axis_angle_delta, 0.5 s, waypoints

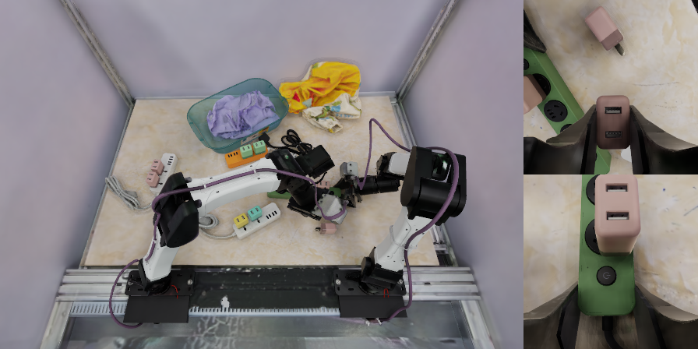R 278 -243 19, 9 89 -45, 99 -10 0, 46. L 183 -137 116, -21 -47 -86, -83 55 -10, 26. Camera -112 -22 857, 49 3 -87, 0 -100 -3

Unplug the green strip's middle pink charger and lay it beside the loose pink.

right position: 0.0 0.0 0.0; rotation: 0.89 -0.34 -0.31 0.1; gripper: 0.2
left position: -1.0 2.4 -7.3; rotation: 0.80 -0.30 -0.52 24.0; gripper: 0.0
